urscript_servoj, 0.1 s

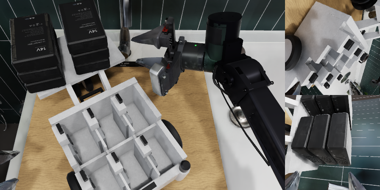R joints 16 90 94 -27 -51 -101, 376 -48 333, 33 91 -24, 21 18 96, 59. L joints -60 46 84 -85 -18 -125, 133 204 269, 57 -42 -71, 74 -11 66, 57. Camera 7 -26 753, 51 -5 -86, -3 -100 4
servoj([0.2771, 1.5627, 1.6485, -0.4679, -0.8883, -1.7541]) # right
rq_move(85) # right
servoj([-1.0464, 0.7963, 1.4725, -1.4917, -0.3111, -2.1835]) # left
rq_move(90) # left

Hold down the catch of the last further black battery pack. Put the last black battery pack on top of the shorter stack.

servoj([0.2759, 1.5627, 1.6397, -0.4958, -0.8901, -1.7535]) # right
rq_move(87) # right
rq_move(86) # left
